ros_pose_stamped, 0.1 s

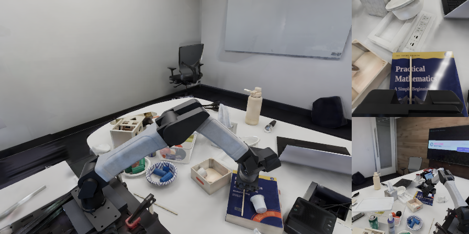R 463 -268 61, 57 24 -79, 38 -93 -1, 16. Camera -105 -469 663, 63 63 -44, 69 -72 -4
pose: {position: {x: 0.4634, y: -0.2685, z: 0.0606}, orientation: {x: -0.928, y: -0.182, z: -0.320, w: 0.066}}
gripper: {position: 0.0159}

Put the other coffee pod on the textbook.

pose: {position: {x: 0.4684, y: -0.2717, z: 0.0925}, orientation: {x: -0.925, y: -0.184, z: -0.329, w: 0.053}}
gripper: {position: 0.0158}
